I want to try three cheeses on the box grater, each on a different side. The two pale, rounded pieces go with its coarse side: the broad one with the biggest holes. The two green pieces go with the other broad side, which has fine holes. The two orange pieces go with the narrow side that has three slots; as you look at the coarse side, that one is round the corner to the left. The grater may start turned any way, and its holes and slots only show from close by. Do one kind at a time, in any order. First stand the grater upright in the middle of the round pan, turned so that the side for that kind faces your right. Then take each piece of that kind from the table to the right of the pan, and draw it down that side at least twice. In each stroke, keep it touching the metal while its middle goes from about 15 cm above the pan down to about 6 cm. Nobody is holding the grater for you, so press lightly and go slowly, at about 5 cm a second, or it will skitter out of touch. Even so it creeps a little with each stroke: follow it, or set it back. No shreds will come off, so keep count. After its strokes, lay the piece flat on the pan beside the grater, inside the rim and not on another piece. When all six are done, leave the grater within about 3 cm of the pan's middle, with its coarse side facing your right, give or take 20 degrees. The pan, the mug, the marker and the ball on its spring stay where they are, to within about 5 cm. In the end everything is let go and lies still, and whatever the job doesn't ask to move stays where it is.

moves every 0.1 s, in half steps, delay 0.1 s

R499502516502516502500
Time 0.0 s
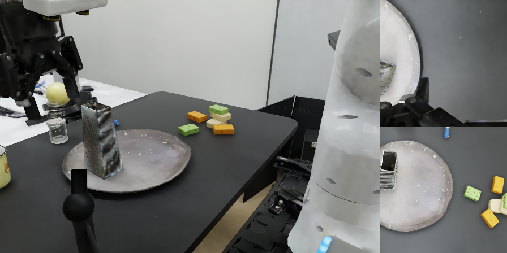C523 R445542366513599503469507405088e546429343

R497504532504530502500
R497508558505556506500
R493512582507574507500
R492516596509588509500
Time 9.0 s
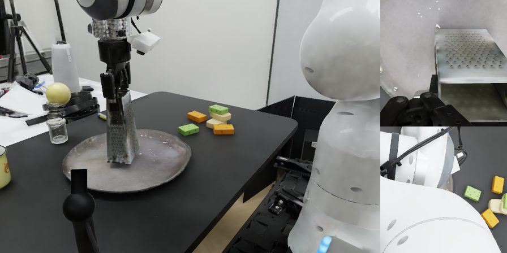C523 R454564434501600501499501400069e533437370

R517496509498418502490
R517496509498418502490
R517496509498418502490
R517496509498420502490
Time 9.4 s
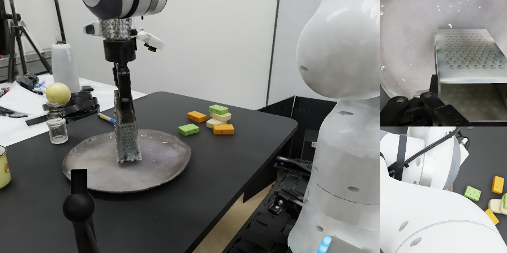C523 R456565437501600501539500408069e534437371

R517496509498420502490
R515498509498418502490
R511506507498424500490
R510514503498428500490
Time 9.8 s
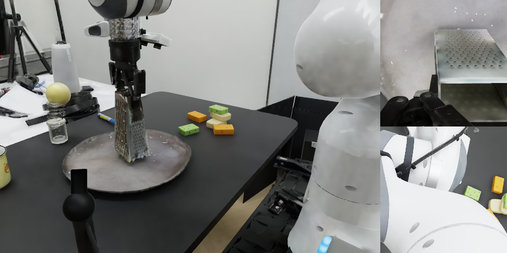C523 R459565439500600501572501431069e535437372

R506520500498450500490
R500526498496470502490
R496522502496486502490
R492516503498492502490
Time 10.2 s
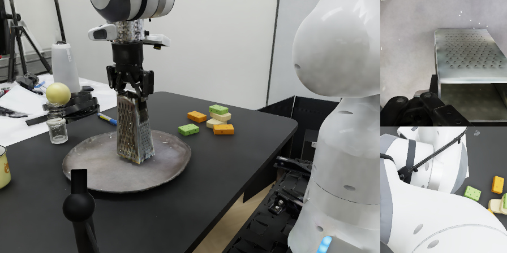C523 R460567438502600501584499446069e535437373

R490512505498494504490
R490508505
R490506505
R490506505
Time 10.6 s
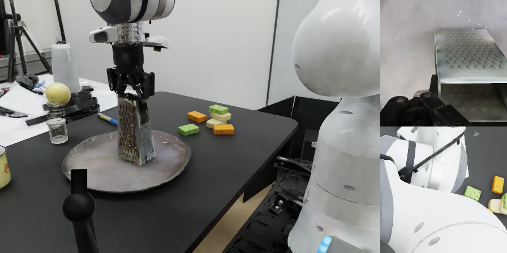C523 R461567438502600500585499447069e535437373

R490506505
R490506505
R492502503
R492500501
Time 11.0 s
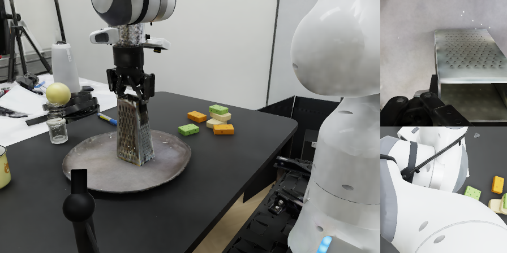C523 R460569439500600500586500448069e535437374

R494498502
R494496502
R496498500
hold
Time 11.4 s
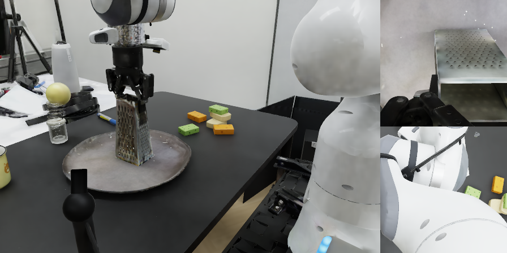C523 R459568439500600500586500448069e535438375

hold
hold
hold
hold
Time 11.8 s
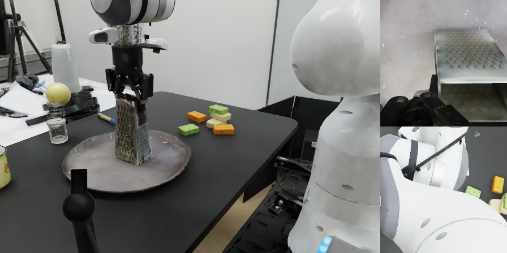C523 R459568439500600500585500448069e535438375

hold
R502498498500500498519
R502498498500500498519
R502498498500500498519
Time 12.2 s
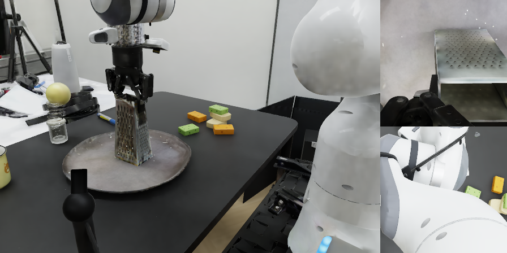C523 R459568439500600500585500448075e535438375

R502500498500500498513
R502500496
R502502496
hold
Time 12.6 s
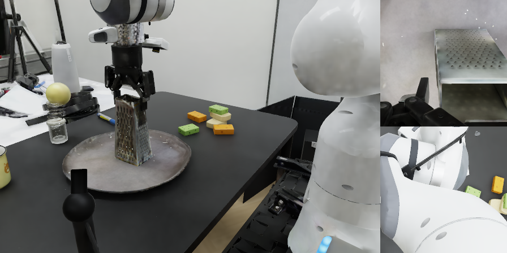C523 R459568439500600499585500448088e535438375

hold
R504500500
R504500502
R504500502
R504500502
R506486500
R506472498
R506448496
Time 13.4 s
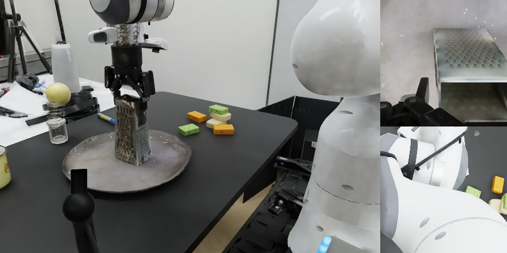C523 R459568439500600499586499448088e535437374

R506426496
R504414498
R502412500
R521422518500504504491
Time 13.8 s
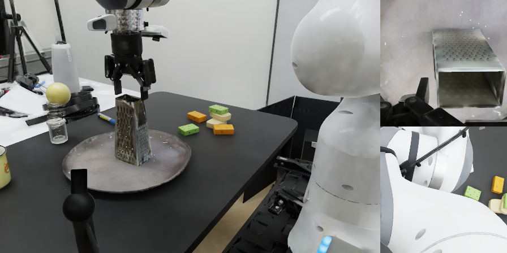C523 R460558439502600501585499447088e538435370

R537434535498506504491
R571458564498508504494
R597476588498512504500
R612490601498514504500
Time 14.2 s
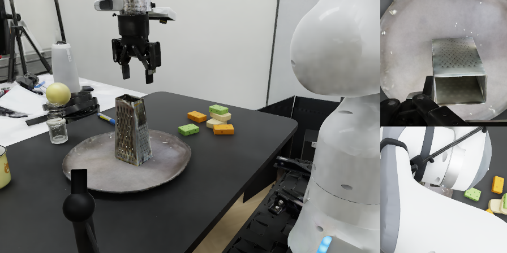C523 R468550447502600502582500443079e541433367

R618496604496514504500
R614496604496514504500
R610496605496514504500
R604500607496514506500
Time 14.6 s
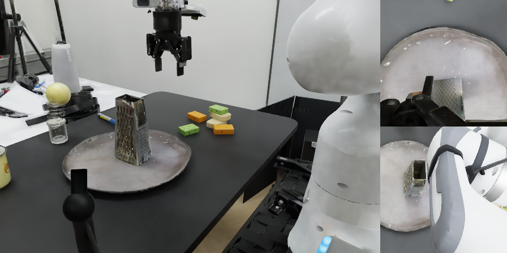C523 R489548463502600502576499436079e545434370

R603502611496514506500
R603504613498514506500
R603506615498514506500
R601506617498514506500
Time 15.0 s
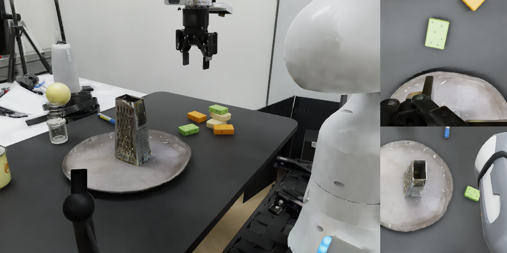C523 R507548479502600502570500429079e547435376

R601506617496514506500
R591506610496514506500
R580506603496512506500
R556508581498508506500
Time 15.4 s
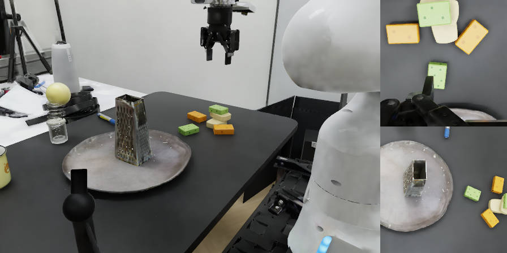C523 R524547494503600501564499423079e550439384

R535508563498504506500
R513508541498500506500
R498506526498498506500
R493504517498498506500
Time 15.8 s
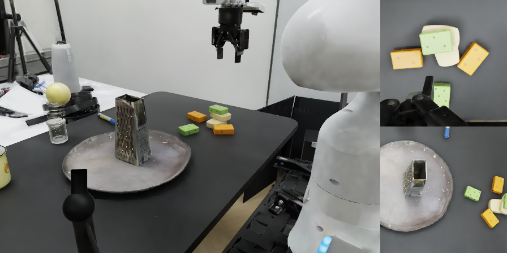C523 R530548500503600500561499421079e551442389

R491504513500498506500
R491504511500498506500
R493504509500498506500
R495504510
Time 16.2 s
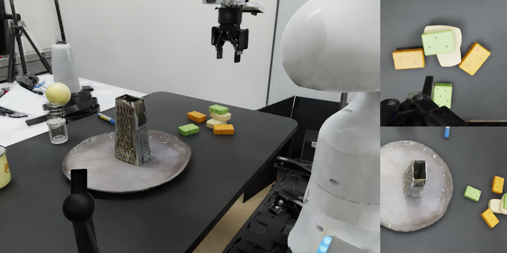C523 R529548501502600500562499421079e551443390

R497504508
R500502504
hold
hold
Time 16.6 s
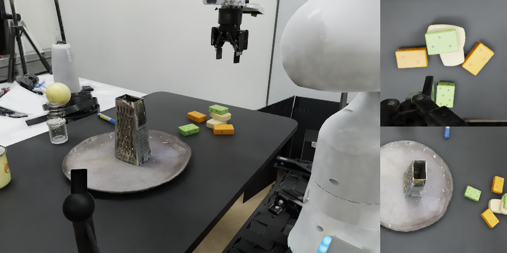C523 R529548502500600500562500422079e551443391

hold
hold
hold
hold
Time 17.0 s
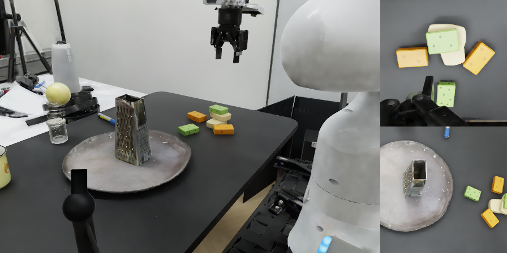C523 R529548502500600500562500422079e551443391

hold
R493510493500500500484
R483520489500502500484
R464548477500504500487
R446572468
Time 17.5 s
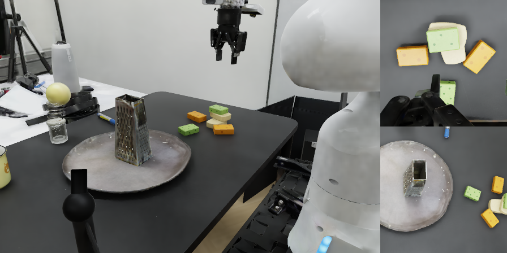C523 R527550501500600499563500422063e550444391

R427602458502508498500
R412620451502510498500
R406630446502512498500
R406630446504512498500
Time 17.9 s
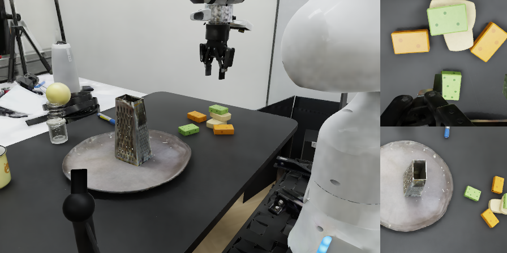C523 R515565495499600498561499421063e547446394

R418626453504512496500
R429620458504510496500
R448610470506508496500
R462604479506506496500
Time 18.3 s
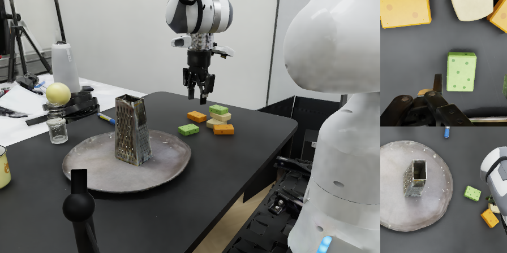C523 R502583488498600497558499419063e541452398

R479586486506504496500
R491572491506504495500
R498554494506504495500
R504542494506502495500
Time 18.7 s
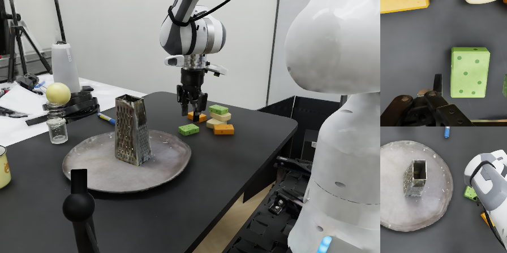C523 R498595486498600497557499418063e538457402

R504526496506502495500
R504514498506502495500
R504506500506502495500
R504504500506502495500
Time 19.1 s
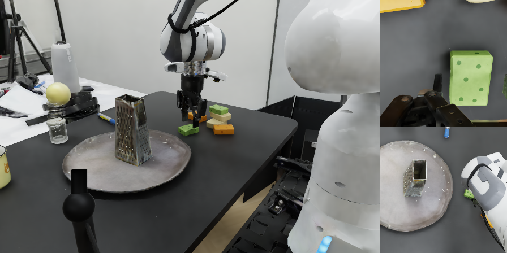C523 R499598485498600497557499418063e538458404

R504504500506502495500
R504504500506502495500
R504504498506500495500
R504504496
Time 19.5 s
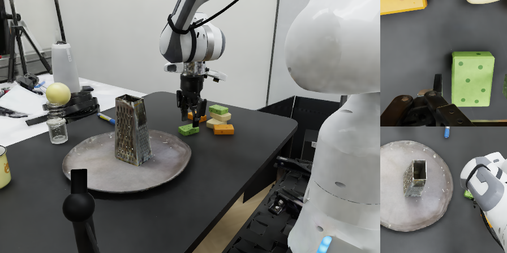C523 R498598486499600499557500418063e538458404

R506502496
R506500496
R506496498
R504496500
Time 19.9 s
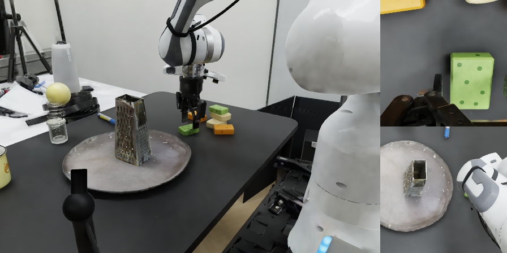C523 R499599485500600500557500418063e537458403

R502494500
R500494498
R500494498
R500494498
R500496498
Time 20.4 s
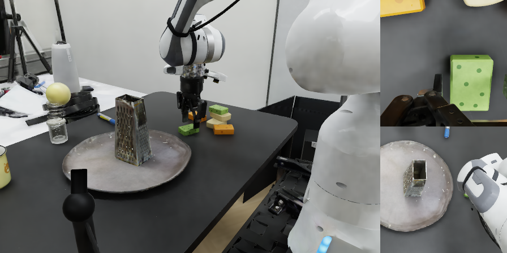C523 R499599486500600500557500418063e537458403

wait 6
R498508502
R498516504
R496524506
R495532508
R493538509
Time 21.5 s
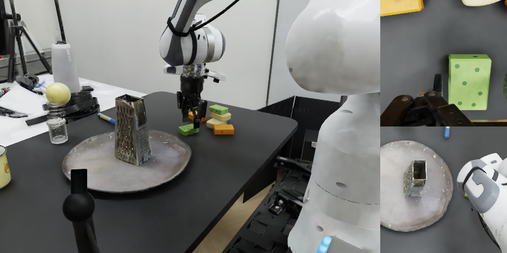C523 R499599485501600500557500418063e537458403

R491542513
R491534513
R493528511
R493518511
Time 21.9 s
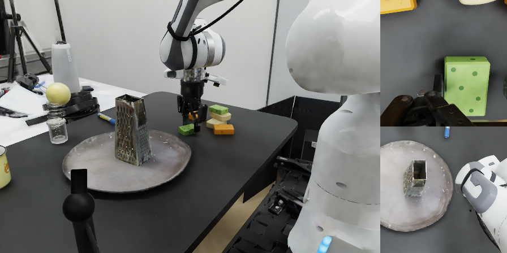C523 R500602484501600499557499418063e537459404

R493512511
R493510511
R493510511
R493510511
R493510511
R495510510
R495510510
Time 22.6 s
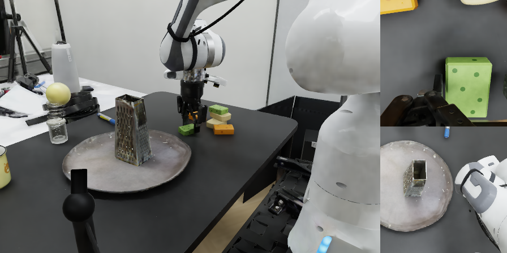C523 R499602484500600500557500418063e536460405

R495508508500500500460
R495506508500500500460
R497502508500500500460
R498500504500500500460
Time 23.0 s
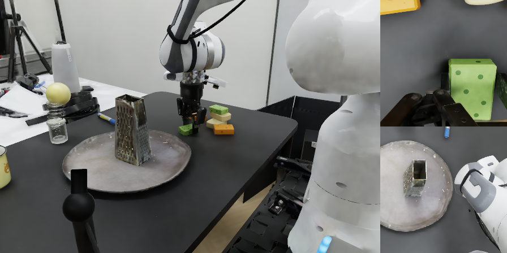C523 R499604485500600500557500418043e536461405

R500500502500500500460
R500500498500500500460
R500500498498500500460
hold
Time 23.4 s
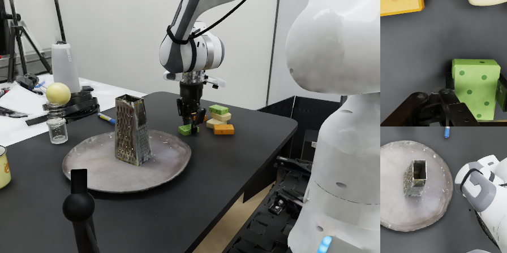C523 R499604486500600500557500418043e536461405

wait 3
R502484496
R502470496
R502442496
R502416494
R505396490
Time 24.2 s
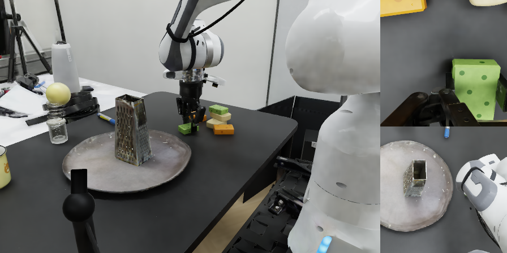C523 R498600486501600500557499418043e537459404

R507384487
R507390483498498502490
R508400479498494502490
R493400465494482505490
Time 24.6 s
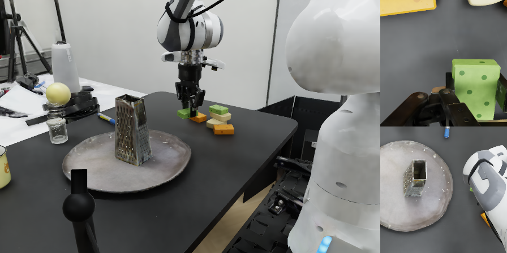C523 R498586487501600500558499418043e538453399

R480394454489470509490
R448400428485462513490
R421408407485456517490
R400422392484456519490
